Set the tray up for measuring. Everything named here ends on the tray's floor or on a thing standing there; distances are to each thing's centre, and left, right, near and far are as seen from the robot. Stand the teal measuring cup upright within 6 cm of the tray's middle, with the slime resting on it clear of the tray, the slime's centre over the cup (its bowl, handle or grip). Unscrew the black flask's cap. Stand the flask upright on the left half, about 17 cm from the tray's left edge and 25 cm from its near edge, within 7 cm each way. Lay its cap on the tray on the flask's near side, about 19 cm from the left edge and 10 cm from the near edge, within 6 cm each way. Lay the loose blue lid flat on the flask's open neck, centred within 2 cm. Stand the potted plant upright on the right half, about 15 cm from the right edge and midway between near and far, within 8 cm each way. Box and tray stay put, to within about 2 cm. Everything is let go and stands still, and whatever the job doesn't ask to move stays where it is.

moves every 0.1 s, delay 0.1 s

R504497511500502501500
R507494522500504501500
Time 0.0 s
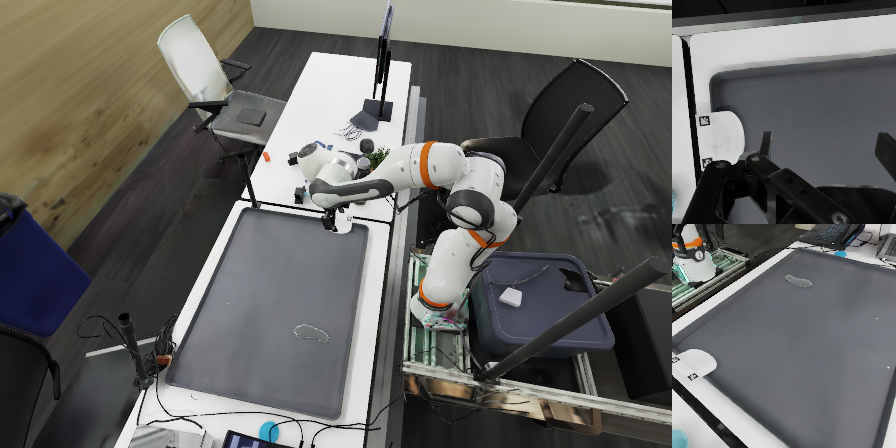C553 R502748444531595493471502404087e584646396

R511492535501507503500
R513489545501509504500
R513487550502510505500
R513487552502511505500
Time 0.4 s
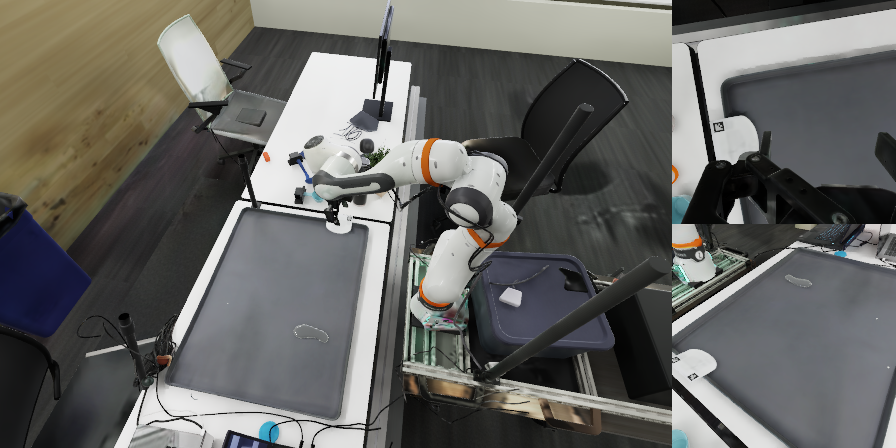C553 R506747452528595491463502407087e584646396

R512487551503512505500
R511488551503512505500
R506492538502508504500
R506493538502510504500
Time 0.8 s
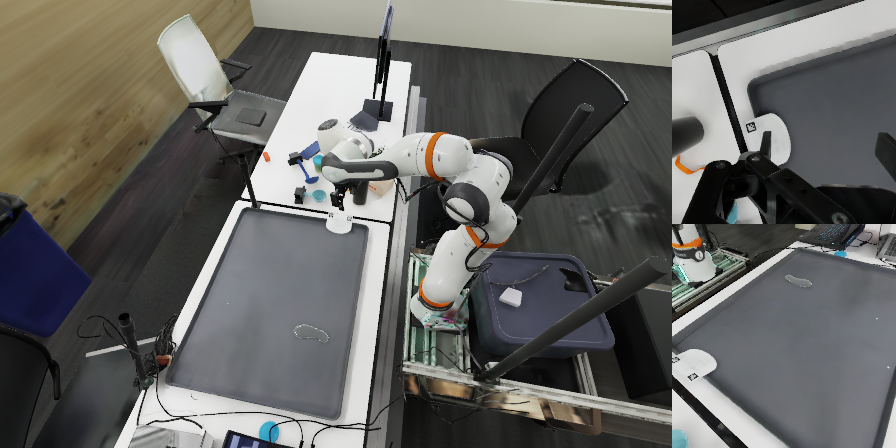C553 R510744464523597490453502412087e585647398

R505493540503511505500
R507491546503514506500
R508490550503517506500
R509490551503518506500
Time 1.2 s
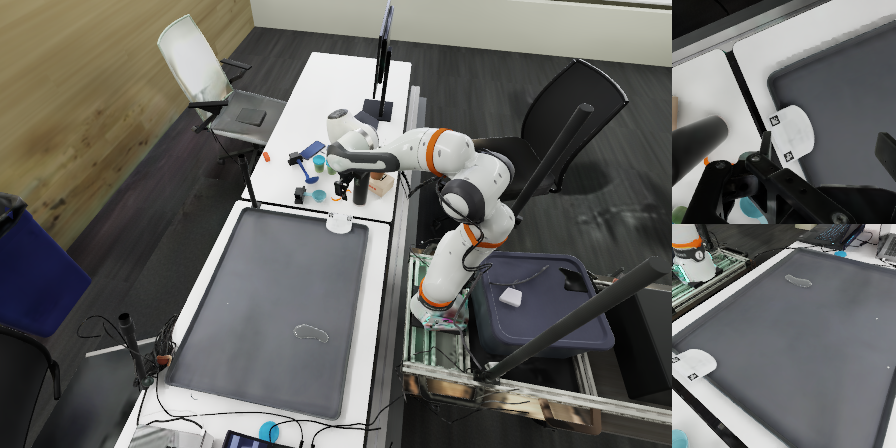C553 R514742477517598490443502418087e585647399

R508490550504518506500
R507491550504518506500
R507492550504518505500
R507492551504518505500
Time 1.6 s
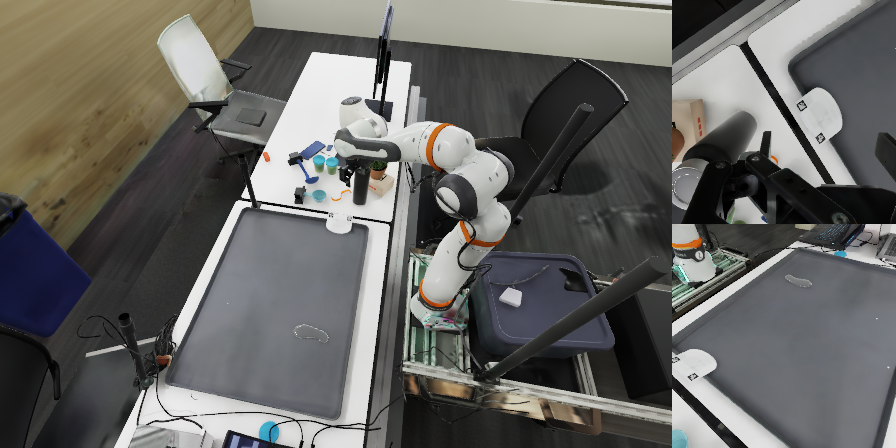C553 R518739489511599492431502427087e584647402

R503494539503513504500
R504495540503513503500
R504495542503513503500
R507495549504515504500
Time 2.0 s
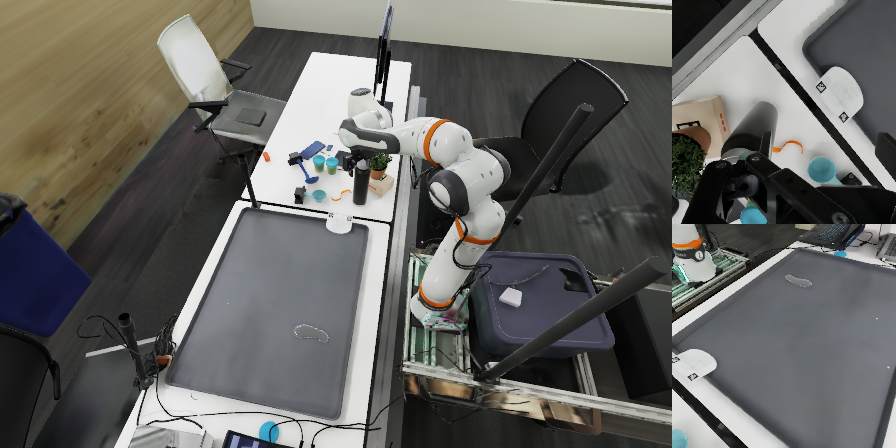C553 R522738501506600494422501438087e582648405

R505496540503511503500
R505498539503510503500
R504500536503509502500
R503501536503508502500
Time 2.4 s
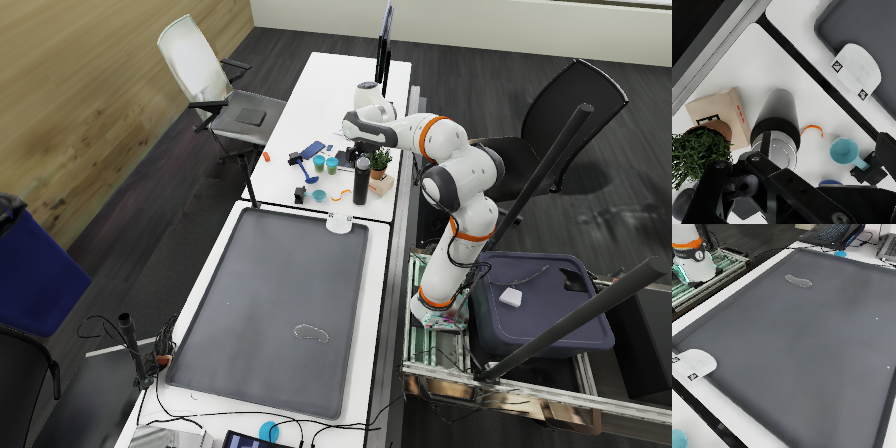C553 R525737512503600496415501448087e578649409

R503501533502508502500
R502501530502507502500
R500499523502505501500
R499500520502504501500
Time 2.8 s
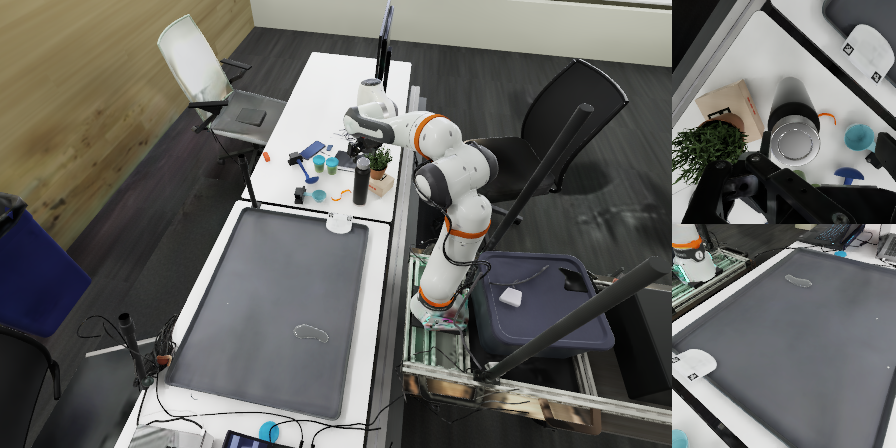C553 R527738520502600498411500453087e575650412

R499500517501503501500
R499501517501503502500
R500501517501503502500
R500502517501503501500
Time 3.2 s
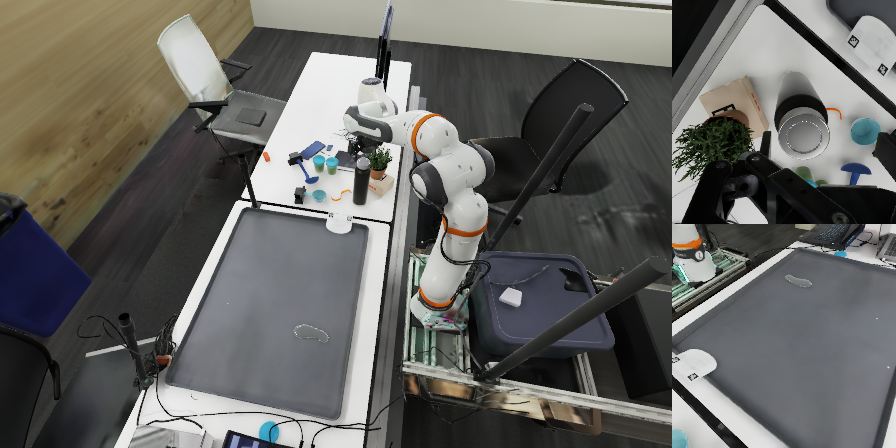C553 R528739523501600499410501456087e574651413

R500502517501502501500
R499501514
R498499512
R498498510
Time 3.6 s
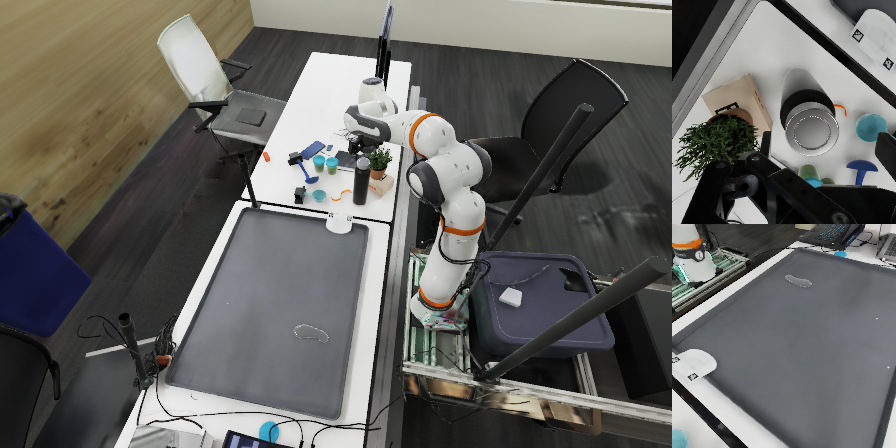C553 R528740525501600499410501457087e573652415

R498497509
R498497508
R498498508
R498498507
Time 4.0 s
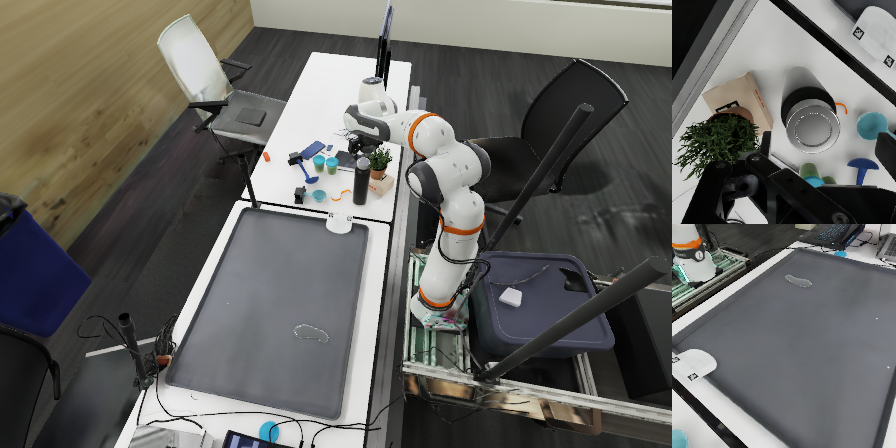C553 R528740526501600499409501458087e572652415

R499499505
R499500503
hold
hold
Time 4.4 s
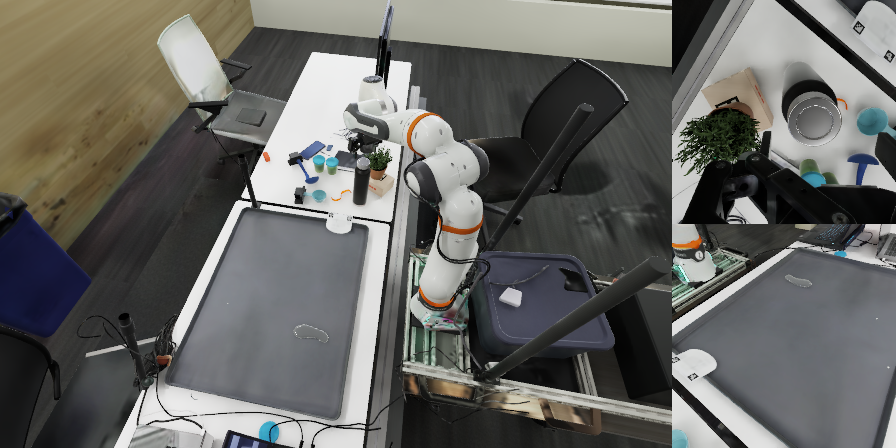C553 R528740528500600500409500458087e571653416

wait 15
R501508499
R502517499
R502523500
R502527500
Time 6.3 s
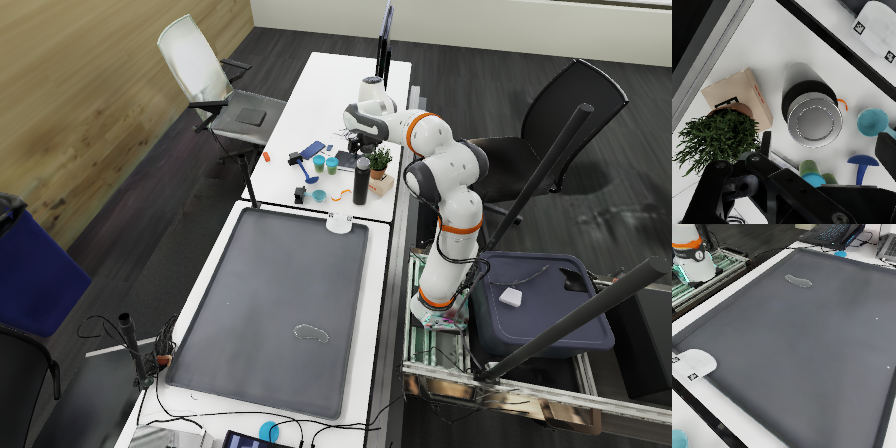C553 R528741527500600499409500458087e571653416

R501526501
R500523501
R500519502
R500516502
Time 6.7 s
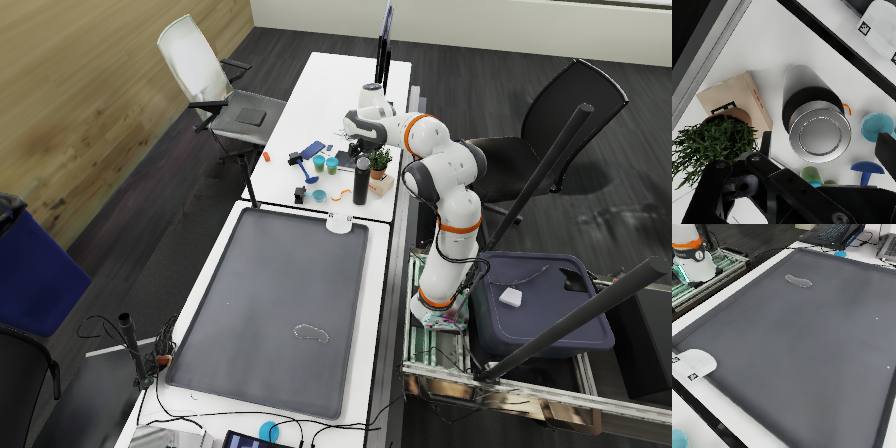C553 R528747527500600499409500458087e570653417

R500515502
R500513501
R500512501
R500512501
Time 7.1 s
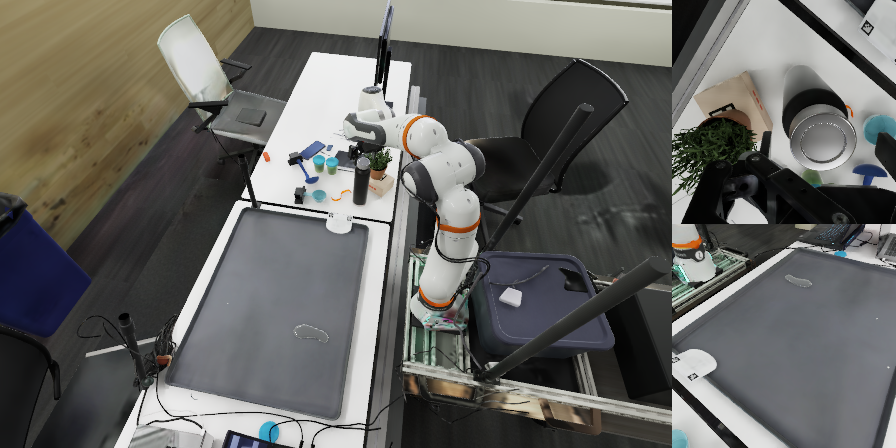C553 R528750527500600499409500458087e570654418

R499510501
R499509501
R499507501
R499506501
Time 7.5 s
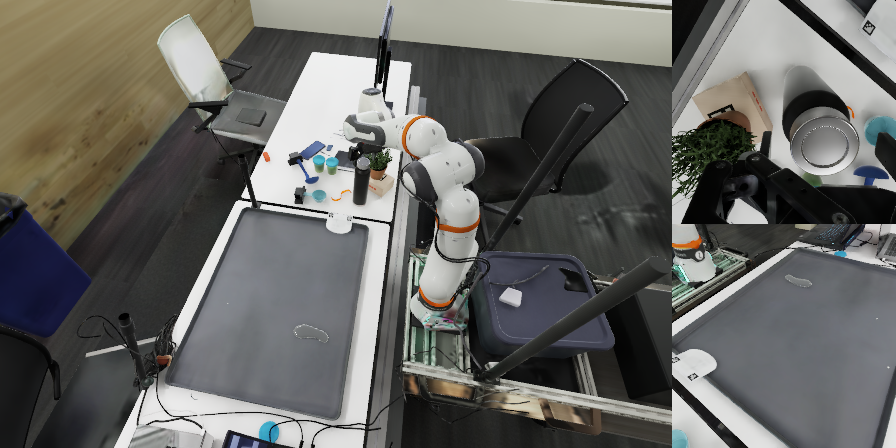C553 R528751527500600499409500458087e569654418

R499506501
R499506501
R500505501
R500504501
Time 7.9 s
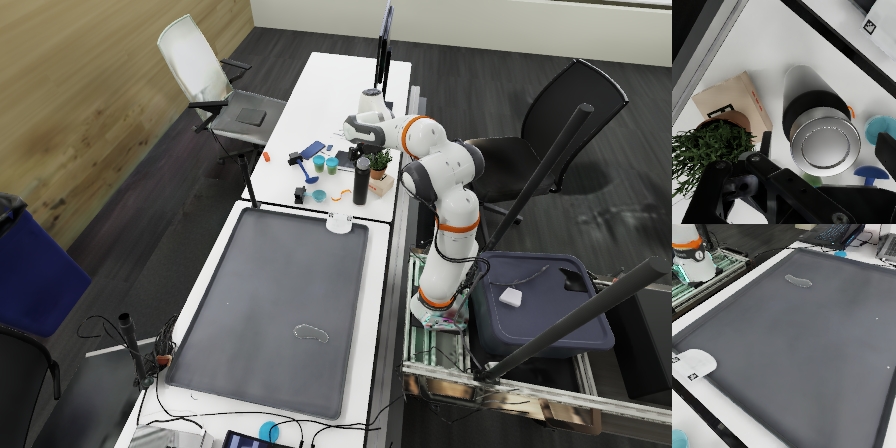C553 R528752527500600499409500458087e569654418

hold
hold
hold
hold
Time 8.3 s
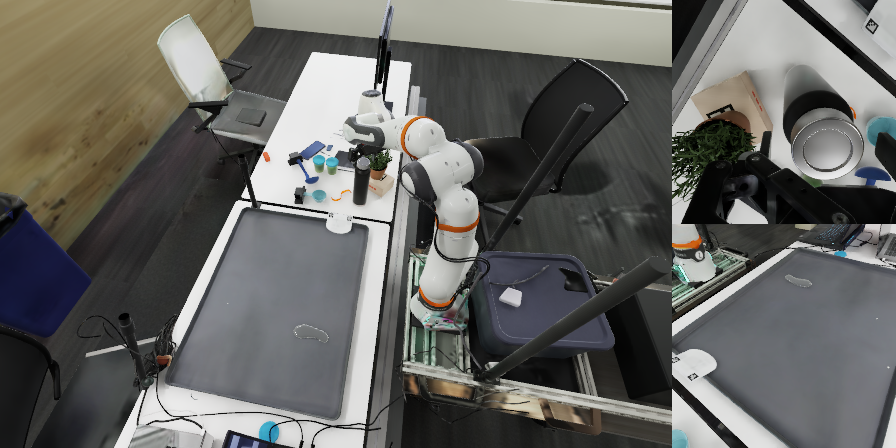C553 R528753528500600500409500457087e569654418

R499499500500501500460
R499499500500501500460
R499499500500501500460
R499499500500501500460
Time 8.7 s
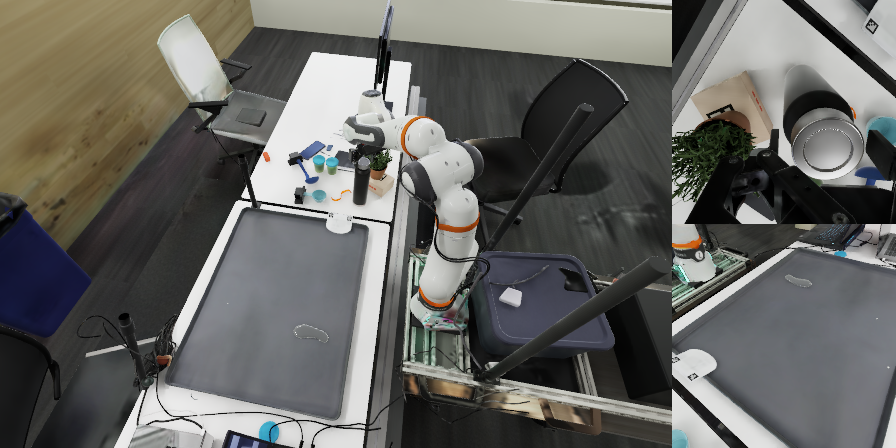C553 R528753528500600500409500457071e569654418

R500499500500501500460
R500499500501501500460
R500499500500501500460
R500499500500501500460
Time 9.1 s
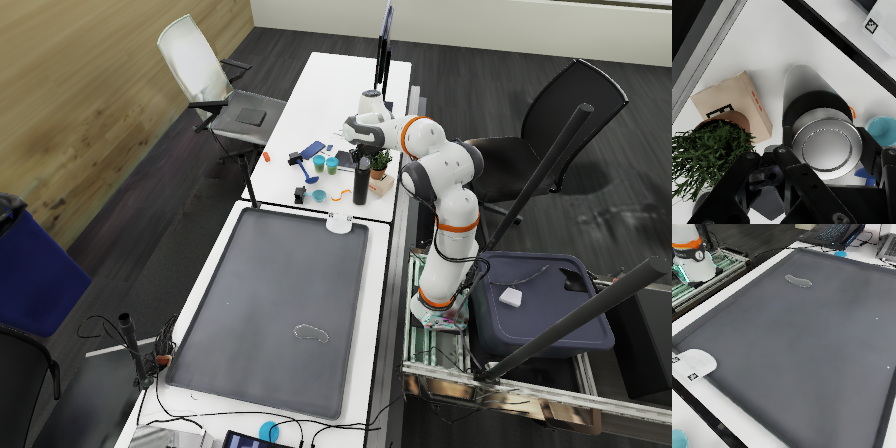C553 R528753528500600500409500457057e569654418

hold
hold
hold
hold
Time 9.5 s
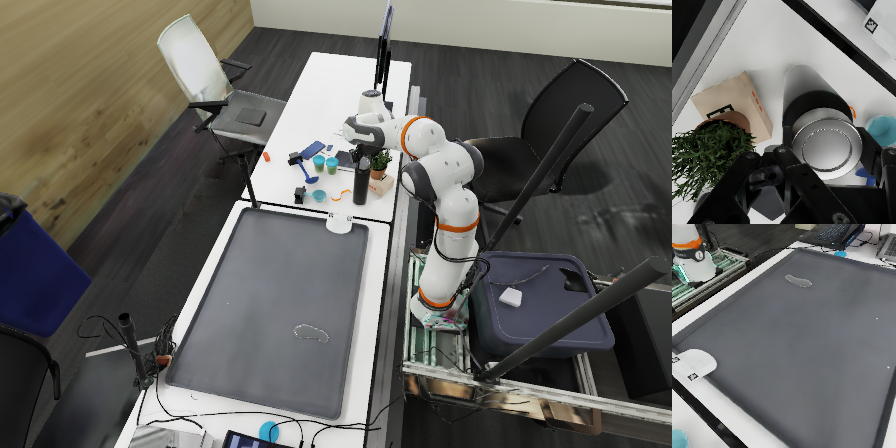C553 R528753528500600500409500458057e569654418

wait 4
R500487500
R500475500
R500454499
R501436498
R496431483500501499490
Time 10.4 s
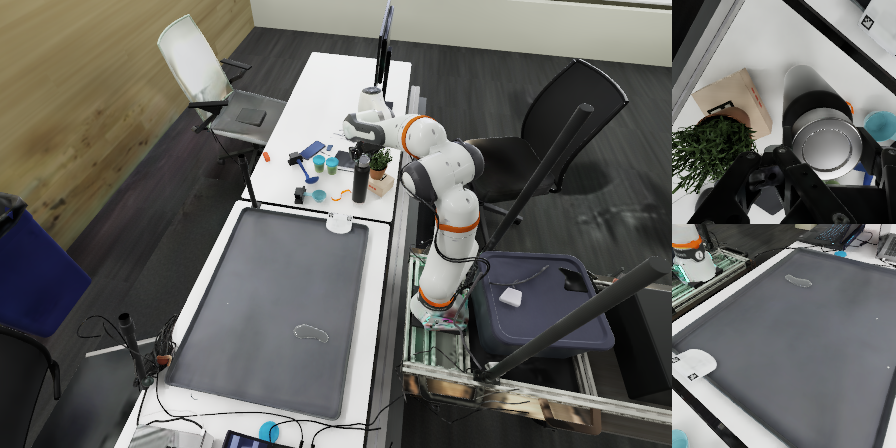C553 R527748528499600500409499459057e570653417

R492435470
R487451458500502498490
R484465451499503498490
R484476449499503498490
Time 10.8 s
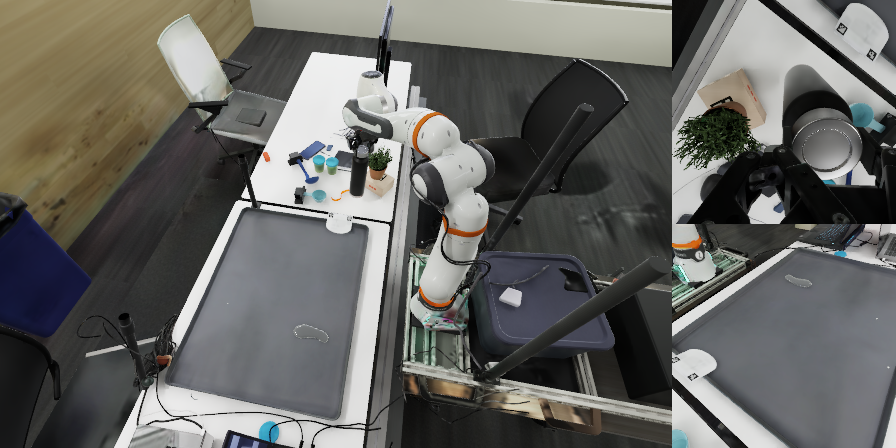C553 R523731522498600501408499460057e575651412

R492486459499502498490
R493490459500502498490
R494491457500503498490
R491490452500503498490
